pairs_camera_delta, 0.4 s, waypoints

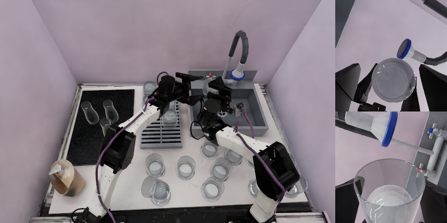R 230 -105 864, 64 -65 41, 26 68 69, 76. L 147 -113 917, 79 -36 49, -11 -88 -47, 85. Camera 934, 1 -57 -82

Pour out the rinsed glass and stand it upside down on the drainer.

R: grip=-42 | L: position x=+31 y=+6 z=-18 rotation rx=-0.3 ry=+0.7 rz=-0.5 grip=+1
